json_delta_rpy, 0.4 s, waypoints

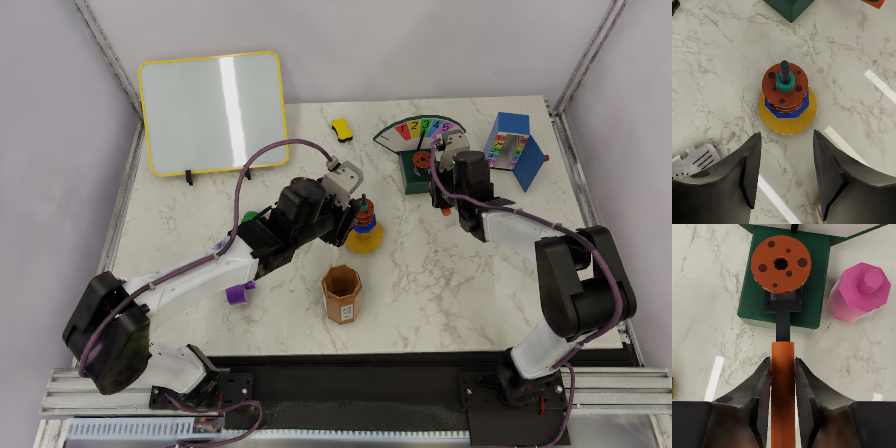R 426 -189 91, 81 22 -55, 25 -97 0, 18. L 304 19 174, 66 -57 -50, -66 -75 -1, 41. Camera -165 11 963, 50 3 -87, 0 -100 -3

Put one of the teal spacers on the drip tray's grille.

{"right": {"position": {"x": 1.0, "y": 1.0, "z": 2.0}, "rotation": {"roll": 0.0, "pitch": -0.3, "yaw": 0.1}, "grip": 0.00}, "left": {"position": {"x": 33.8, "y": -32.4, "z": 20.2}, "rotation": {"roll": -2.6, "pitch": -2.3, "yaw": -1.3}, "grip": 0.47}}
